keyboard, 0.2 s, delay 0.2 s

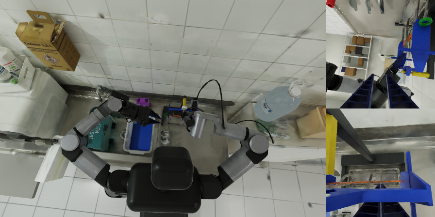R 180 997 351, 1 85 53, 99 6 -11, 4. L -16 921 286, 82 54 -17, 12 13 98, 25. Camera 1326, 1 93 37, 100 -1 0

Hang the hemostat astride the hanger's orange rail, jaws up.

R> a1 z14 L> x25
